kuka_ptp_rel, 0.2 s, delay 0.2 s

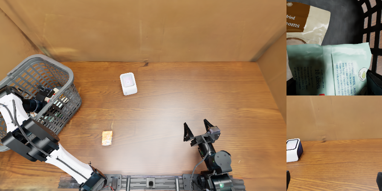R joints 9 1 1 -4 -5 8, 240 -201 188, 97 23 -4, 22 -96 -17, 101. L joints 48 126 116 -78 25 69, 348 524 127, 32 -26 -91, -40 -91 12, 67. Camera 31 38 858, 47 1 -88, 0 -100 -1

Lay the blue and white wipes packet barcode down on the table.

R: PTP_REL {A1 -0.08, A2 2.03, A3 0.11, A4 1.33, A5 -0.28, A6 0.13}
L: PTP_REL {A1 0.10, A2 0.31, A3 4.47, A4 -4.02, A5 0.42, A6 -0.23}
L: GRIP(64.3)
